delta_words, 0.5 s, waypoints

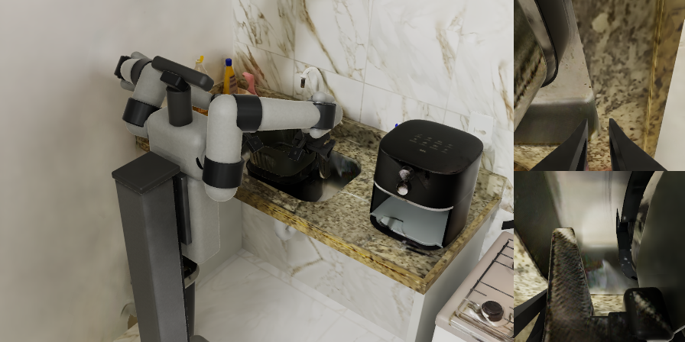R 199 1097 1706, 24 93 27, -77 1 64, 86. L -72 1086 1714, -8 98 21, -74 8 -67, 17. Camera 1337, 0 56 83, 100 0 0

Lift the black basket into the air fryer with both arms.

R left 2 up 5 away 9 tipaway 1 close 41 L right 4 up 1 near 8 tipaway 1 tipleft 1 open 1
